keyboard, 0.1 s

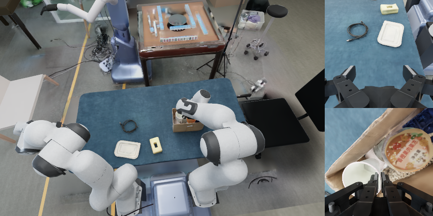R 136 1090 559, -28 96 4, 77 25 -59, 5. L -596 1037 387, 70 71 9, 13 0 -99, 85. Camera 1233, -2 86 50, 100 3 0

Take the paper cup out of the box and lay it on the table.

R> r7
